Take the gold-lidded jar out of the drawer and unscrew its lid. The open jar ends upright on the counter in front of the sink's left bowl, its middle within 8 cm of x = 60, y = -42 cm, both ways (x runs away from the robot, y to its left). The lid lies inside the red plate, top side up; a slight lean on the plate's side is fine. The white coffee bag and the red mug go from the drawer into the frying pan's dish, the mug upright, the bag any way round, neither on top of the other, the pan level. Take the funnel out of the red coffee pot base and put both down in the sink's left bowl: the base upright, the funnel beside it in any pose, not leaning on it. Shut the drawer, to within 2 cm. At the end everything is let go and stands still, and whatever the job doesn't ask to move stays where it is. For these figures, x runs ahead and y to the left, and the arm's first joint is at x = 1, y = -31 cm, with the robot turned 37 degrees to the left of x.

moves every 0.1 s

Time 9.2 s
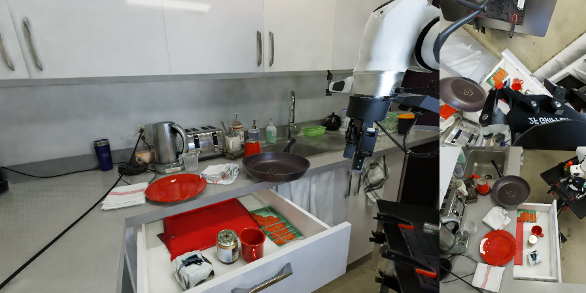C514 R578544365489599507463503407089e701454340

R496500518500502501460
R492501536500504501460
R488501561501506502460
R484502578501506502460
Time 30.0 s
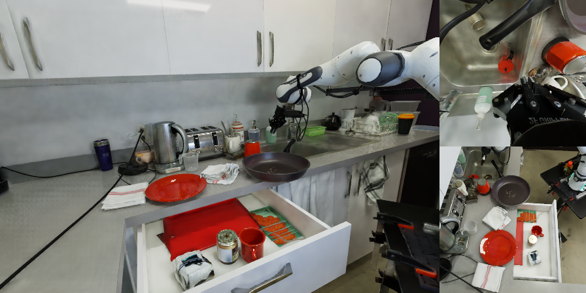C514 R576556550470591528413486452012e639483421

R445478461505496493500
R443483462505496493500
R442489463506496493500
R441493465506495493500
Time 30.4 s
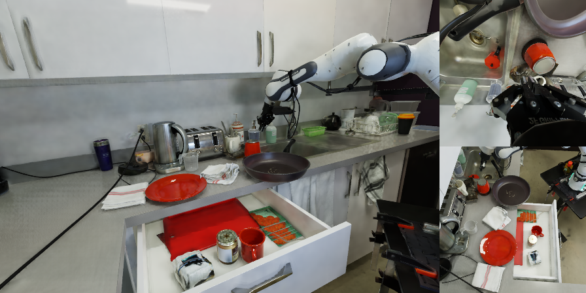C514 R553549537472591531418494443012e632478413

R451497471505496494500
R461499477505498495500
R480499489504500497500
R494500497502502498500
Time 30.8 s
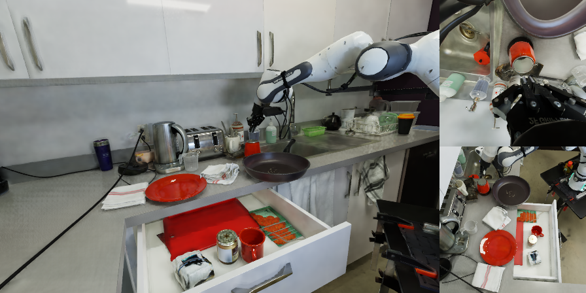C514 R540548529472590533421498438012e627478410

R503501502501503498500
R506501504501503498500
R504501503501503498500
R503501501501503498500
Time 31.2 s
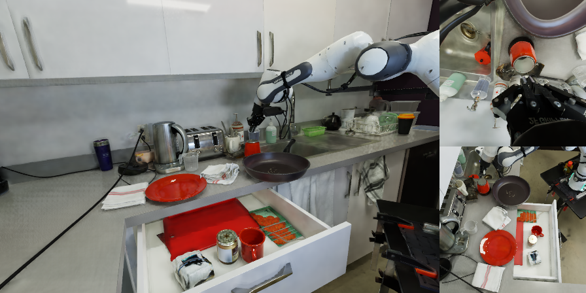C514 R541548529473590534421499439012e627478410

R501501501501503498500
R500501500
hold
hold
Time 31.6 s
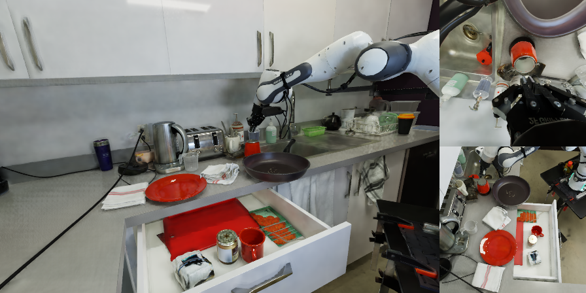C514 R541548529475590535420501441012e626478409

hold
hold
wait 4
R498510500
R497520501
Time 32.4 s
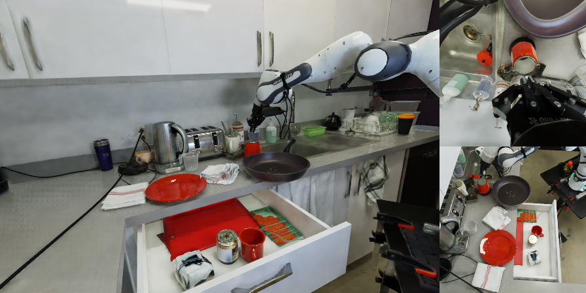C514 R541549529476591535419501441012e626479409

R496528501
R496532502
R497532502
R498531502
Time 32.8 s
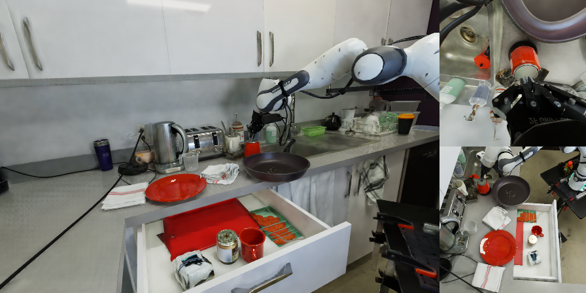C514 R541558529477591534420501441012e625481411

R498528501
R499526500
R498517500
R498508500
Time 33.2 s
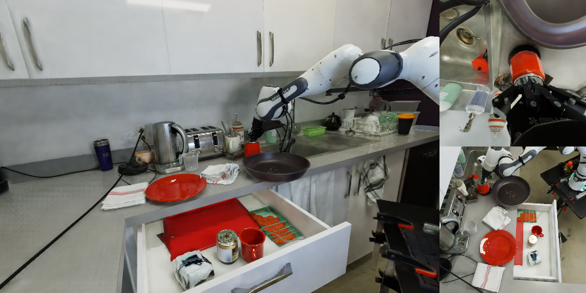C514 R541567529477591534419502441012e623483412

R498501500
R498498500
R498498500
R498498500
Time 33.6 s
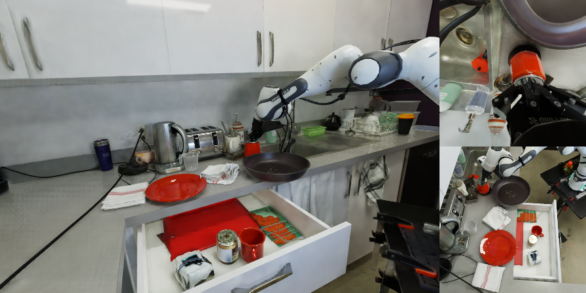C514 R541567529477591535419502441012e623484412

R498498500
R498499499
R499499499499500501540
R500500499499500501540
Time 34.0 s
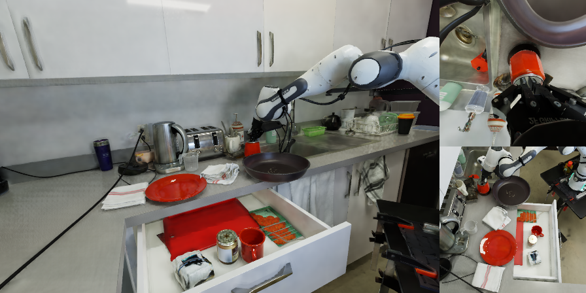C514 R540567529476590535420502441015e623484412

R500500499499500501540
R501500500499500501533
R501500500499500501523
R501500499499500501523
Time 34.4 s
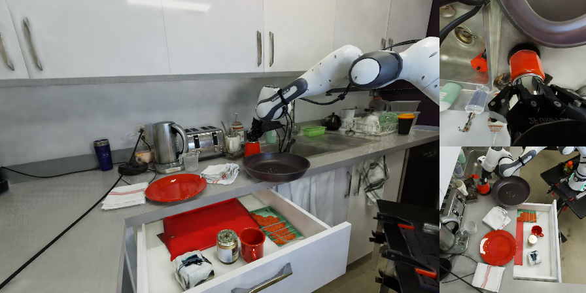C514 R540567529476590535419501441035e624484412

R501501499499500501523
R500501499499500500523
R500501499500499500523
R501491499500499500523
R501481499500499500523
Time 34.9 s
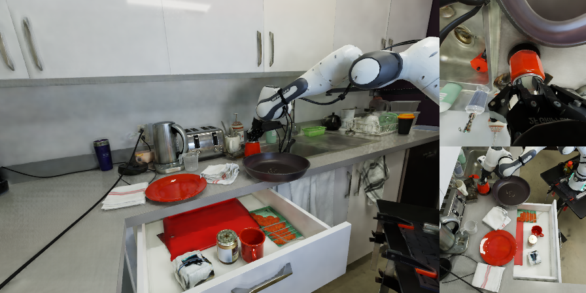C514 R541567529475590535419500441035e624483412

R503468499500499500523
R505454500500499499523
R506448501500499499523
R507446502500499499523
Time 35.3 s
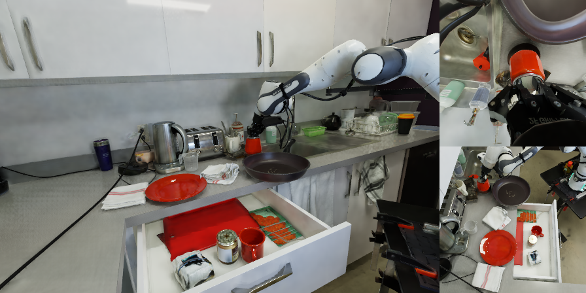C514 R542559529475591534419500442035e625481411

R505459503500498499523
R503472503501498499523
R500483504501498499523
R499488503501498499523
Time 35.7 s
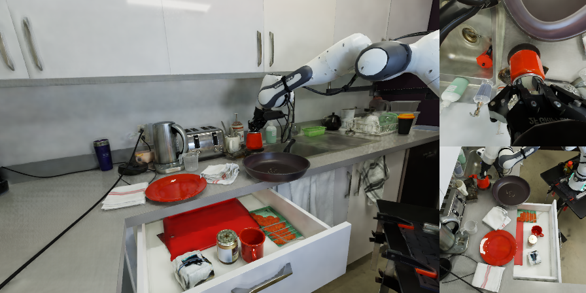C514 R543553529475591534419500442035e627478410

R498489503501498499523
R498489503501498499523
R498489503501498499523
R498490503501499500523
R499494503501499500523
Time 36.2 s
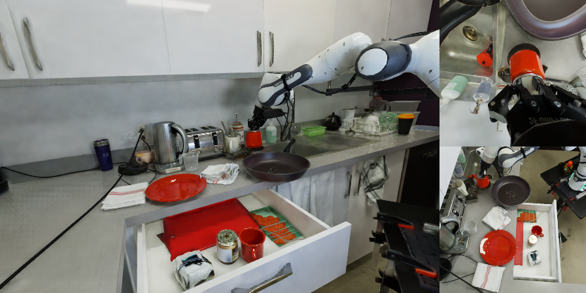C514 R543551530475590534420500440035e627478410

R500498502500500500523
R501501501500500500523
R501502501500500500523
R501502501500500500523
R501502501500500500523
R500502501500500500523
R500502500500500500523
